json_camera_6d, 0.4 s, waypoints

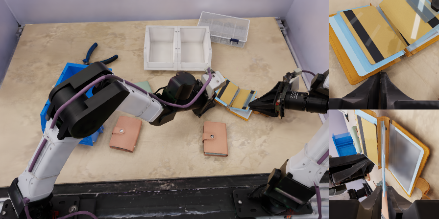R 288 -17 782, -80 -15 58, 36 65 67, 6. L 162 -23 818, 83 -16 53, 44 76 -48, 0. Camera 702, 0 -53 -85
{"right": {"position": [0.288, -0.017, 0.782], "rotation": [0.472, -0.748, 0.467, 0.363, 0.647, 0.670], "gripper": 0.006}, "left": {"position": [0.162, -0.023, 0.818], "rotation": [0.326, -0.633, -0.702, 0.444, 0.758, -0.478], "gripper": 0.000}}

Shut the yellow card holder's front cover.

{"right": {"position": [0.284, -0.007, 0.790], "rotation": [0.464, -0.748, 0.475, 0.328, 0.643, 0.692], "gripper": 0.000}, "left": {"position": [0.156, -0.026, 0.820], "rotation": [0.322, -0.629, -0.708, 0.442, 0.761, -0.475], "gripper": 0.000}}
